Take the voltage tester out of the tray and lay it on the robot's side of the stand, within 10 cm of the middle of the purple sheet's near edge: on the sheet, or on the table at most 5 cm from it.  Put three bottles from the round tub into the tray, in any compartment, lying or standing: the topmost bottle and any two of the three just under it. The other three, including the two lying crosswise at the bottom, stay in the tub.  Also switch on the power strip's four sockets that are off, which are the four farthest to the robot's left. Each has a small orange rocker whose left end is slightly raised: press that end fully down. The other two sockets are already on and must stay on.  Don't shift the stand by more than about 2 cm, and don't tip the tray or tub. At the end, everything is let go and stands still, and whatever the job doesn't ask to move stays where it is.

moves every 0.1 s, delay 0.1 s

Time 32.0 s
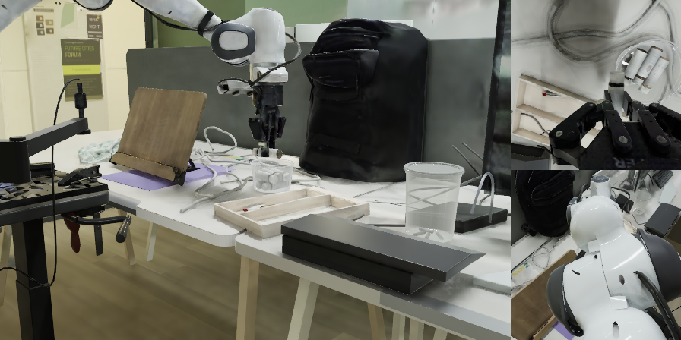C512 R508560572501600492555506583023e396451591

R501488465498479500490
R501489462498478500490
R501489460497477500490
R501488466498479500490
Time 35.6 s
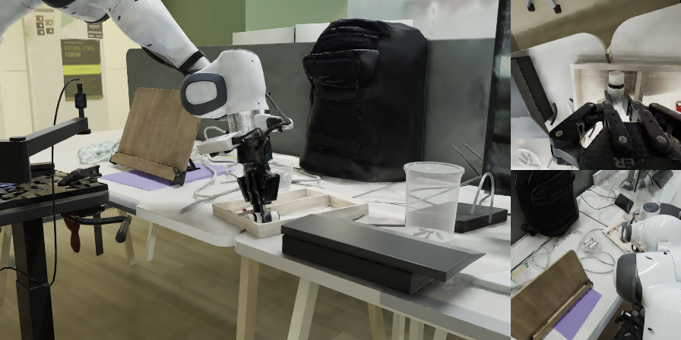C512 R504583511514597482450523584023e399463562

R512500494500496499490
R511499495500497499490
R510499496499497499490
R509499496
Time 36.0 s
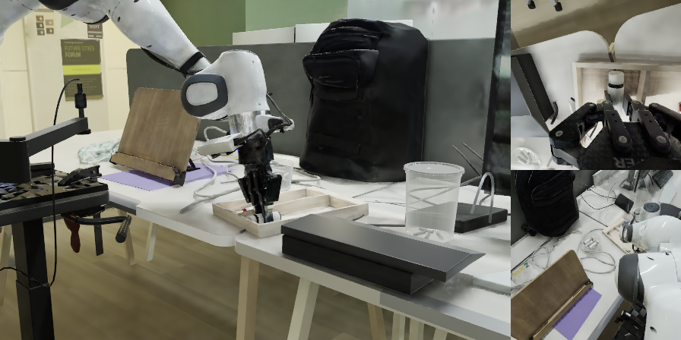C512 R505584511515597482449523583023e399464561

R507499497
R506499498
R505499498
R504499498
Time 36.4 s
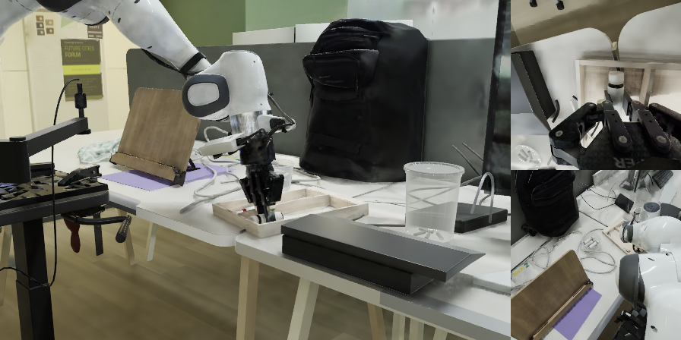C512 R506584510516597482448524582023e399465560

R504499498
R504499498
R504499498
R504499498
R504499498
R504499498
R504499498
R504499499
R504499499
R504489499500499500514
R504480499500499500509
R503474499501504500509
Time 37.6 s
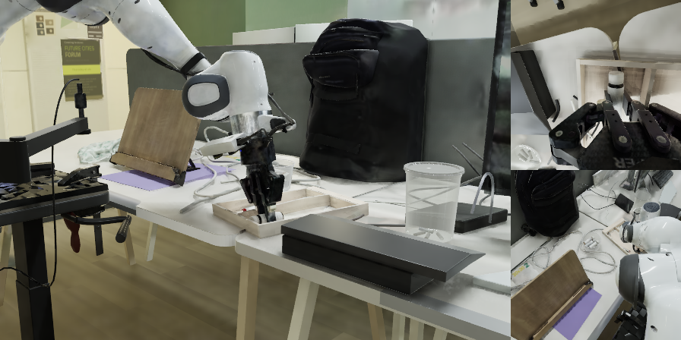C512 R506583510516597482448524582029e399465560

R503469500502509500500
R502465502504517500500
R500463504505523500500
R499463507505527501500
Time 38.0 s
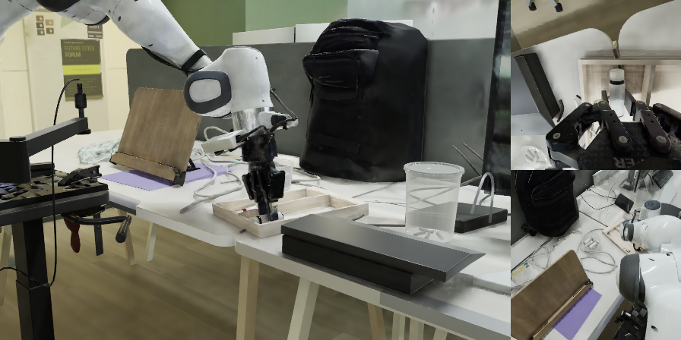C512 R507581510514597482457522587032e399465560

R497465510505529501500
R497468514505530501500
R497471518505530501500
R496474520505531501500
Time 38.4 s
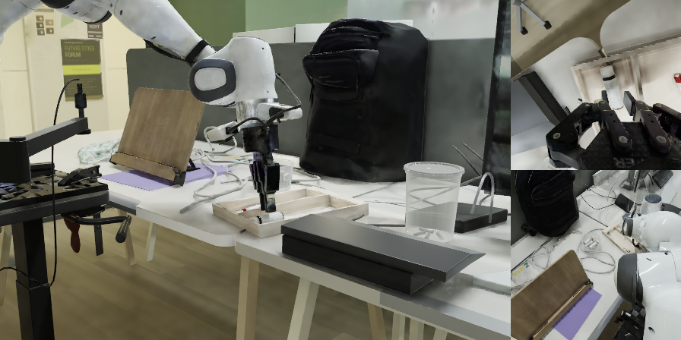C512 R506577513510598485481517597032e399463562

R495476521505531500500
R494477522505531500500
R493477522505531501500
R492476522505531501500
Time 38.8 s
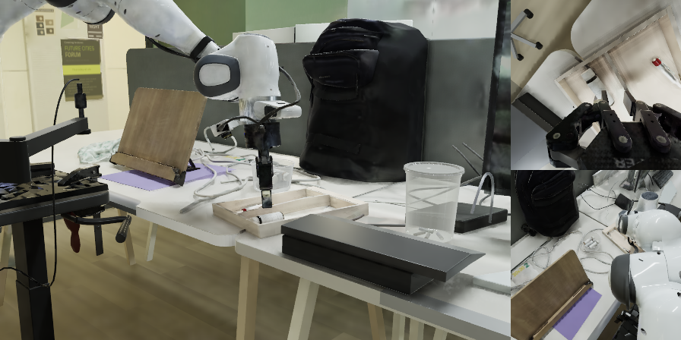C512 R505577519506599488508512599032e399463565

R492475522505531501500
R493475522505531501500
R492475523506531501500
R492475523506531501500
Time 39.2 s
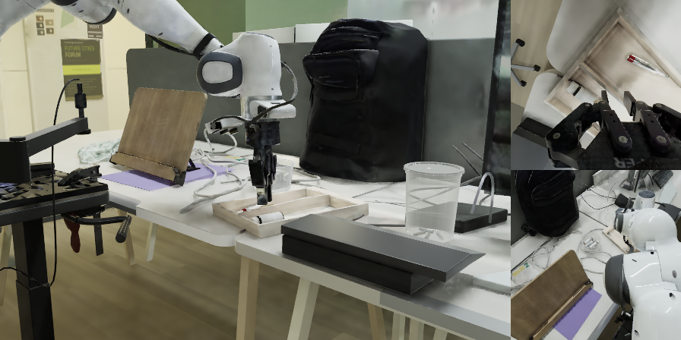C512 R504576525503600492535507593032e400463568

R491475522505529501500
R492476517504523501500
R491476515503521501500
R490477514503519501500
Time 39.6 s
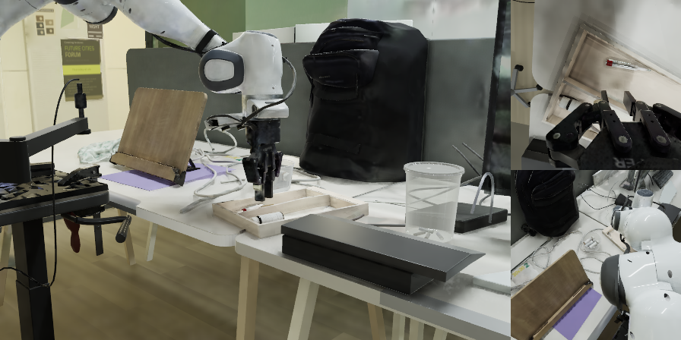C512 R505576530502600495555503583032e400462570

R489477513503518502500
R489477513503516502500
R489476513503516502500
R489476513504517501500
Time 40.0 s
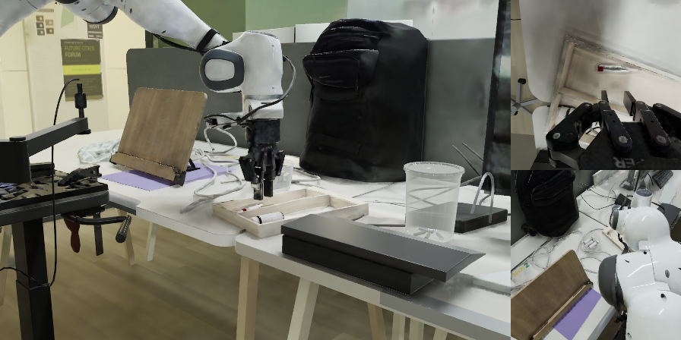C512 R504576532501600497565502576032e400462571

R489476511503514501500
R490476509502510501500
R490477507502507501500
R491477506501506501500
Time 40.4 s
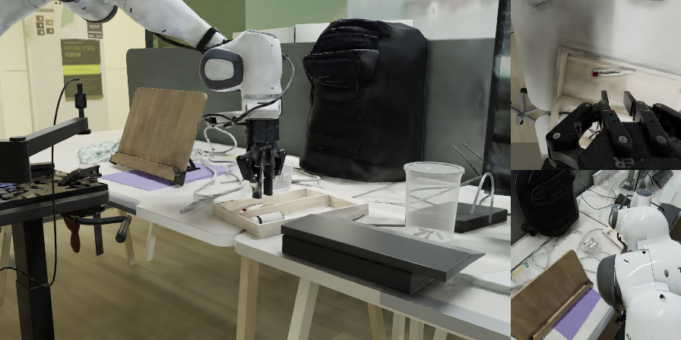C512 R504576534501600499571500570032e400461571

R491477505501505501500
R491477505501505501500
R492479505501504501500
R493483504501503501500
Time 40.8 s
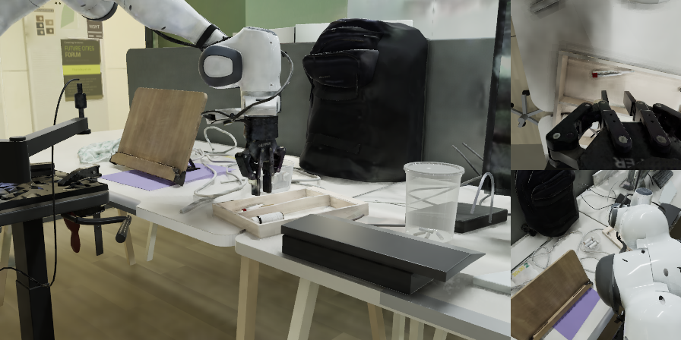C512 R503573534501600499573500568032e399459572

R495490502
R497497500
R499502499
R501505499
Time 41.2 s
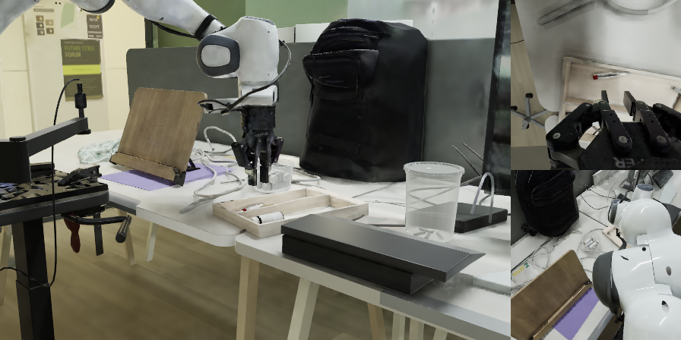C512 R501569535500600500575500566032e398455573

R502504499
R504503499
R505502499
R505502499
R505502499
R505502499
R505502499
R503508501500500499540
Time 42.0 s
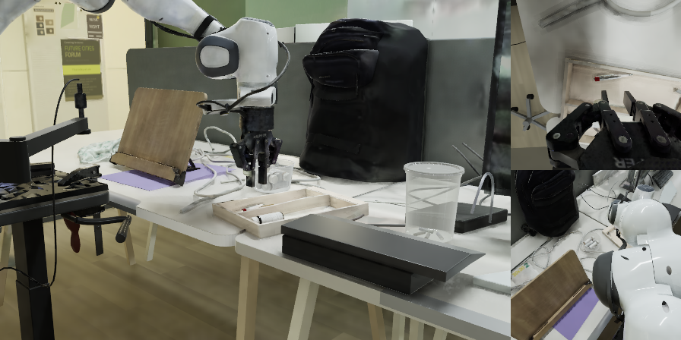C512 R500569535499600500575501566032e398455573

R501515503500500499540
R499521505500501499540
R499524507500501499540
R499525506500501499535
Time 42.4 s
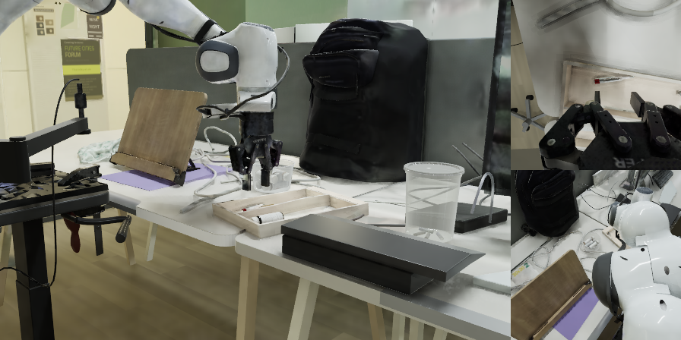C512 R500574536499600500575501566061e399457574

R499524505500501499526
R500523503499501499518
R502521502499502498509
R503516501
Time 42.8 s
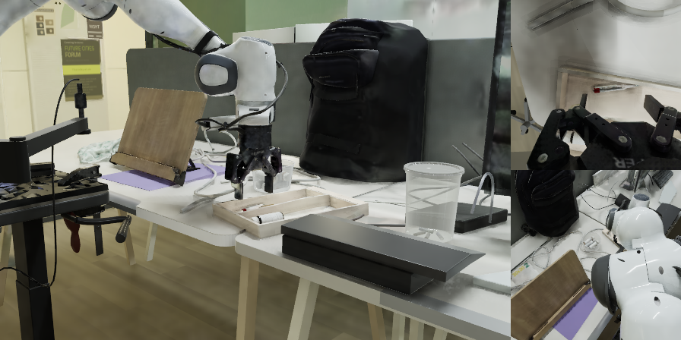C512 R499581537498600500575501566088e400460574

R504514501
R504512501
R504510501
R505510501501500499500
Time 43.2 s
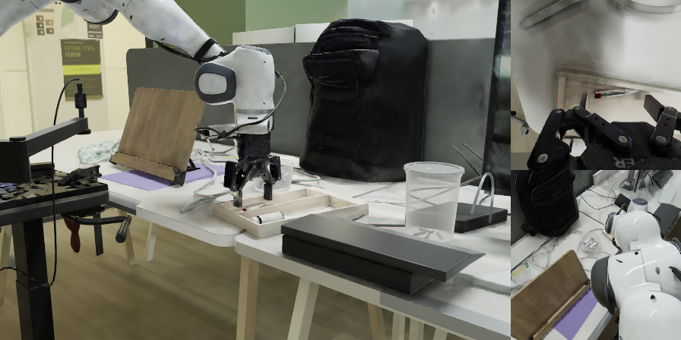C512 R498584537499600499575501566088e400462574

R505510502501499499500
R505508501
R504508501501497499500
R503507501501495498500
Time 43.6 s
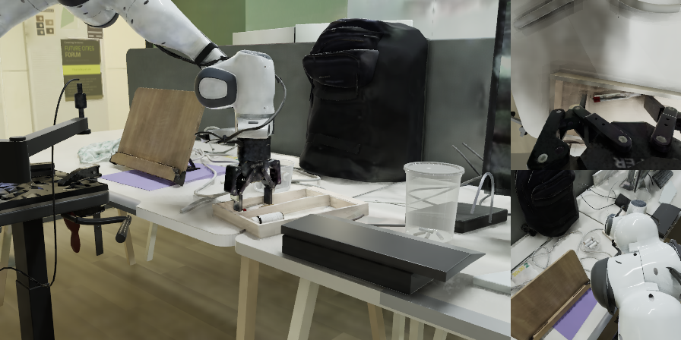C512 R498587538498600499575502566088e401464574

R503506501501495498500
R503504500501496498500
R503503499501497499500
R502502499501497499500
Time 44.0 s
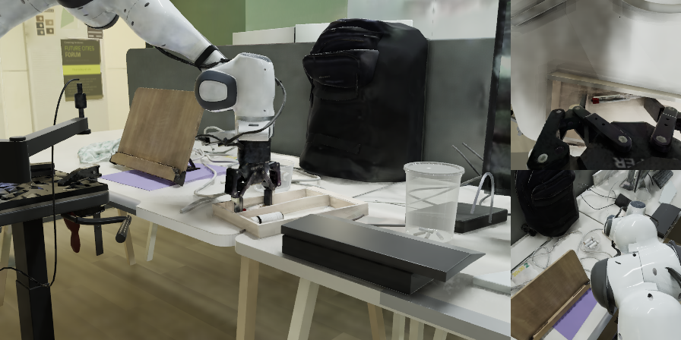C512 R499588538499600499574502568088e401464574

R503502499501497499500
R503501499501497499500
R502501499
R502501499
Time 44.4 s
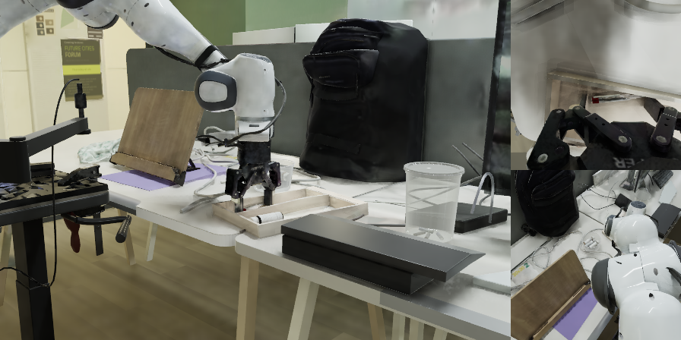C512 R499588538499600500573500569088e401464574

hold
hold
hold
hold
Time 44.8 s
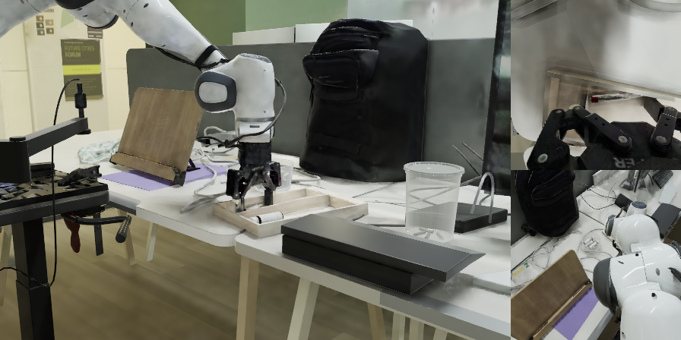C512 R499588538500600501572500570088e401465573

hold
hold
R500500499499501500460
R500500500500501500460
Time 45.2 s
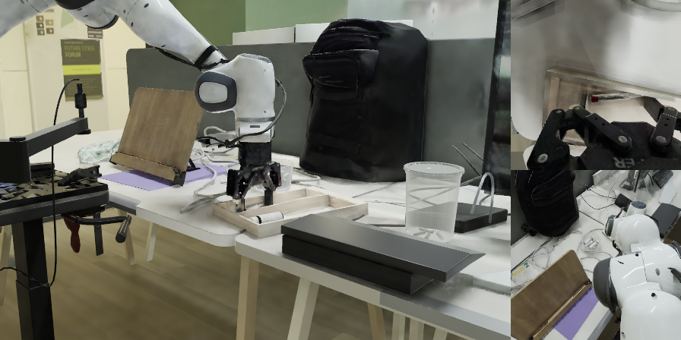C512 R499588538500600500572500570087e401465573

R499501500500501500460
R495502501500501501460
R494503503500501501460
R494502503500501501460
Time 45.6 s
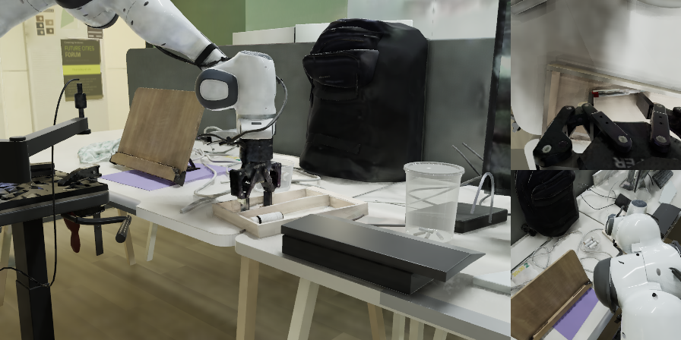C512 R500587537500600499571500570070e401464573

R494502503500501501460
R494502503
R494502503
R494502503
R494502503
R494502503
R494502503
R494502503
R494502503
R494502503
R494502503
R494502503
R494502503
R494502503
R494502503
R494502503
R494502503
R494502503
R496491502
R499480501
R499469501
R499459500500500501490
R494449501500494501490
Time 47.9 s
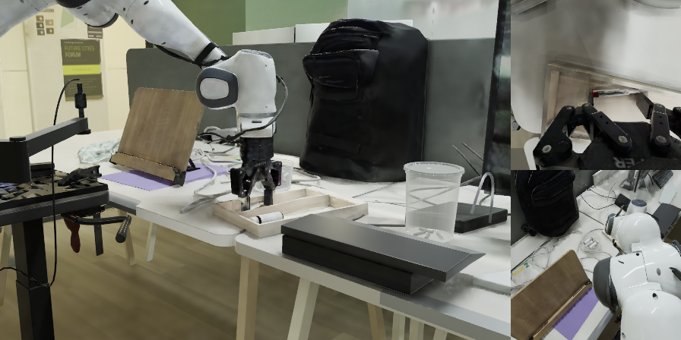C512 R502584538502600499571499570070e400462573

R489444503501488502490
R475449511501482503490
R463455518501478503490
R464467518501481503490
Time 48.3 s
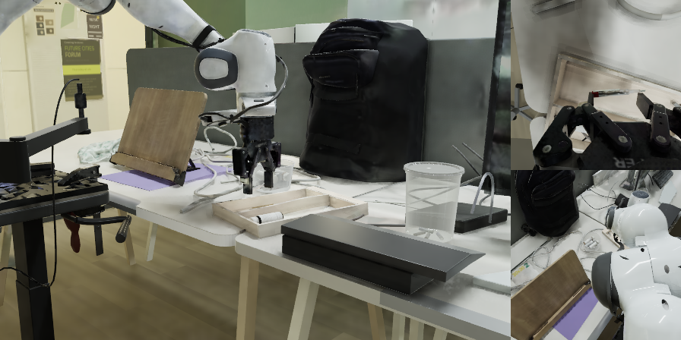C512 R500573539501600499561500579070e398453575

R459476522501482502490
R457482523501482500490
R455486523501481500490
R452487524501481500490
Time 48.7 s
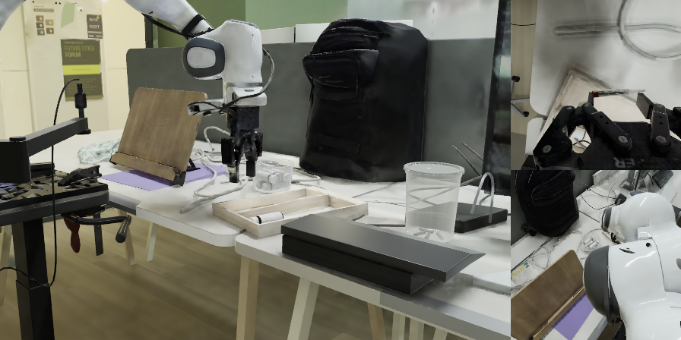C512 R490570546499600499547501588070e393443578

R451486525501480499490
R452484524500481499490
R452484524500481499490
R452483525500480499490
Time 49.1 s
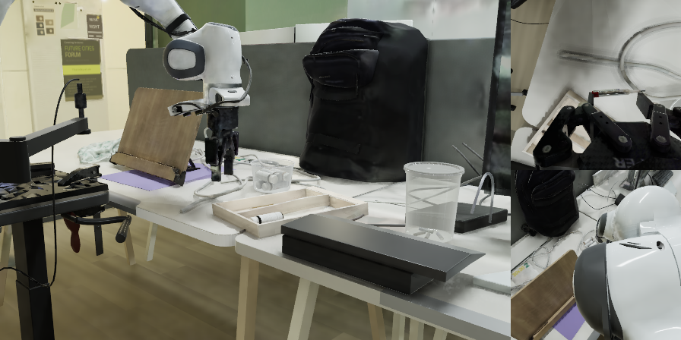C512 R477571555499600499530501595070e388434580

R454484524501481499490
R454484524501481499490
R455485523501481498490
R457485522500481498490
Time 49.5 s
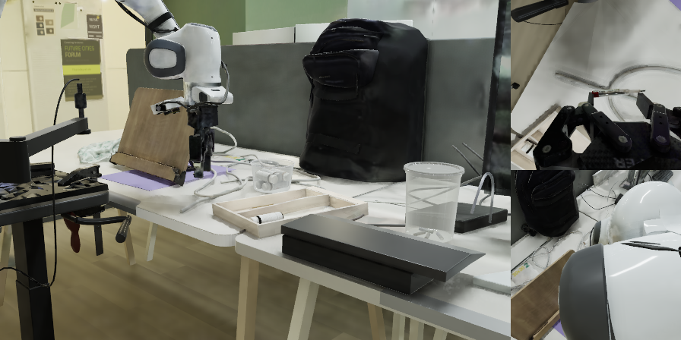C512 R465571564498600500512500599070e381426582

R457486523500480498490
R457487524500480498490
R459487524501481498490
R460488524501481498490
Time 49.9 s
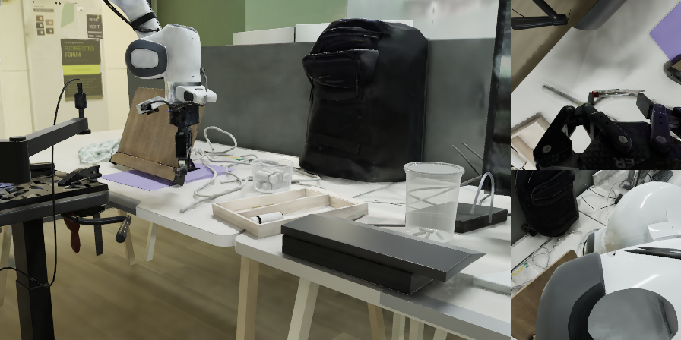C512 R453571572498600500494500600070e376420584

R461488525500481498490
R463488524500481498490
R464489526500481498490
R465490526500481498490
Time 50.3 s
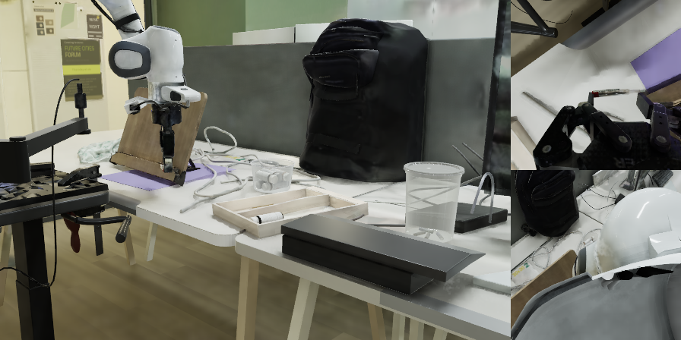C512 R441571582498600500475500597070e370416586

R466490525500482498490
R467491526500481498490
R468492527501481498490
R469492527501481498490
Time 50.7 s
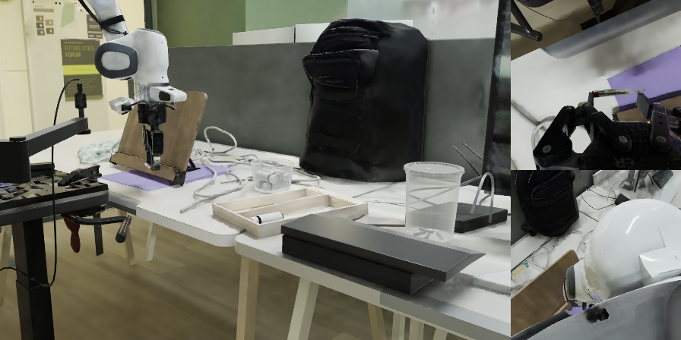C512 R430572591498600500458499591070e366413588

R470493528501481498490
R470493528500481498490
R471493528500482498490
R472496528500481498490
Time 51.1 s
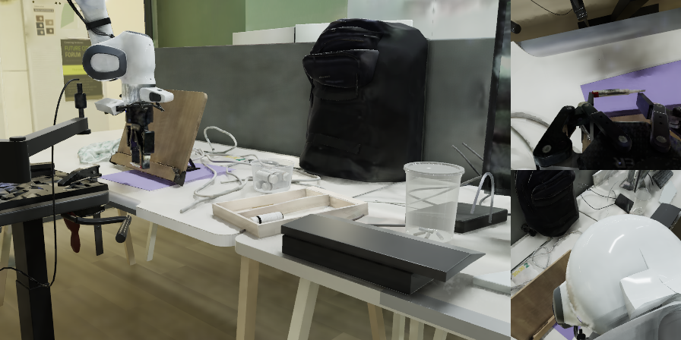C512 R420573601498600500442499582070e363412591

R473499528501480497490
R479500522501483497490
R486507515500488498490
R493511508500492498490
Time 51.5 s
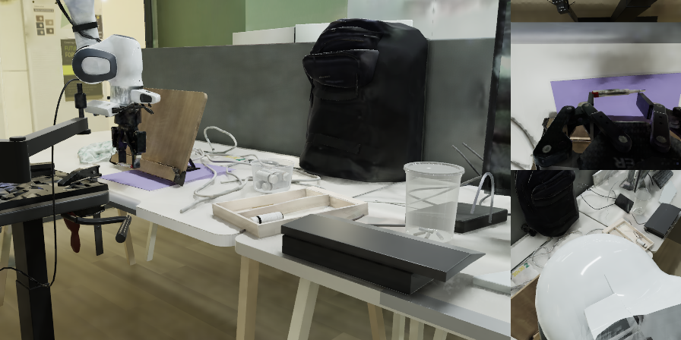C512 R411575610498600500429499571070e362412594

R499515505500495498490
R503515502500497498490
R505516500
R508514499
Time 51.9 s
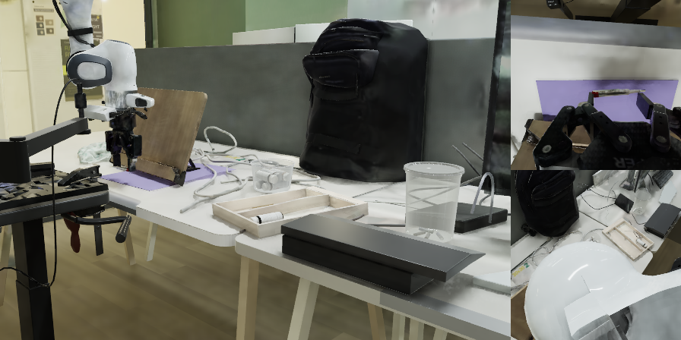C512 R408579612499600500426499568070e364414596

R510513498
R512510498
R513510498
R514510499
